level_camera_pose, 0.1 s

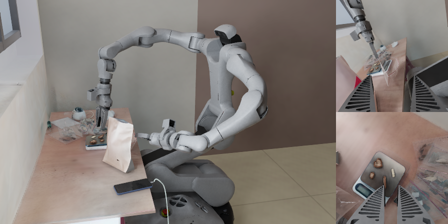R -375 741 1812, -13 98 -12, -69 0 73, 33. L -106 716 1580, -54 32 78, 81 46 37, 103. Base. Camera 834, 0 34 94, 100 0 0
R406685703487598488431500573033 L473679645446532578581546537103 B500500500

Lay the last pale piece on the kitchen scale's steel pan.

R410677707487598488431500573034 L473679645446532578581546537104
